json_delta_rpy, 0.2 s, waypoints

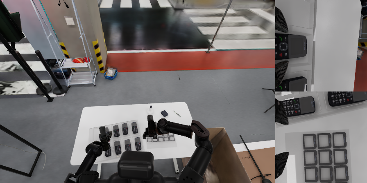R 394 -125 108, 4 -1 -100, -3 -100 1, 60. L 504 286 16, 70 16 -70, 23 -97 1, 60. Camera -55 1 1279, 65 -2 -76, -3 -100 1

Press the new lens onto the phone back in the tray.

{"right": {"position": {"x": 0.2, "y": 0.1, "z": 0.0}, "grip": 0.65}, "left": {"position": {"x": -0.1, "y": 0.2, "z": -0.2}, "rotation": {"roll": 0.1, "pitch": 0.0, "yaw": 0.0}, "grip": 0.73}}
